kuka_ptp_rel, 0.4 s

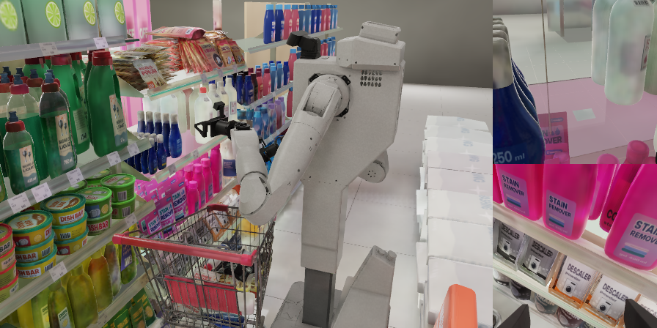R joints 28 -5 -11 127 16 -29 41, 430 -222 -432, 79 38 -49, 49 -86 12, 51. L joints 16 49 -39 -137 50 17 -43, 517 101 -166, 96 -29 0, -29 -96 0, 89. Camera -331 1674 301, 36 -87 -34, -92 -38 0

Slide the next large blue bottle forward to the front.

R: GRIP(52.3)
L: PTP_REL {A1 -5.71, A2 0.96, A3 7.93, A4 -1.57, A5 0.81, A6 1.05, A7 -1.75}
L: GRIP(90.0)
